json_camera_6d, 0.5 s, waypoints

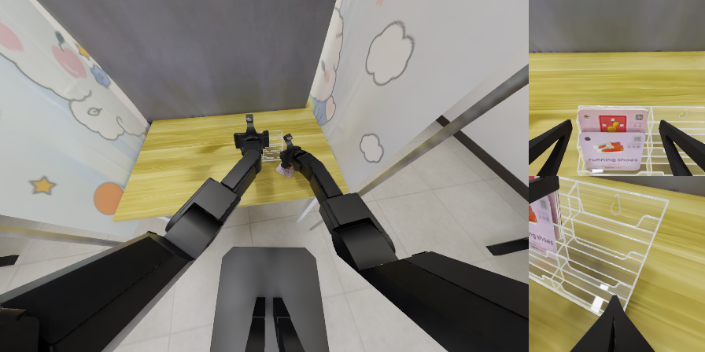R 83 -108 712, -42 -33 85, 86 -44 25, 0. L -57 -182 670, -8 -52 85, 100 -9 4, 96. Base. Camera 596, -1 -50 -86
{"right": {"position": [0.083, -0.108, 0.712], "rotation": [-0.290, -0.834, -0.470, 0.861, -0.441, 0.251], "gripper": 0.000}, "left": {"position": [-0.057, -0.182, 0.670], "rotation": [-0.054, -0.848, -0.528, 0.995, -0.090, 0.042], "gripper": 0.096}, "base": [0.000, 0.000, 0.000]}

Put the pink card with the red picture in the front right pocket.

{"right": {"position": [0.086, -0.101, 0.717], "rotation": [-0.292, -0.842, -0.454, 0.861, -0.438, 0.258], "gripper": 0.000}, "left": {"position": [-0.057, -0.183, 0.668], "rotation": [-0.054, -0.848, -0.528, 0.995, -0.090, 0.042], "gripper": 0.098}, "base": [0.000, 0.000, 0.000]}
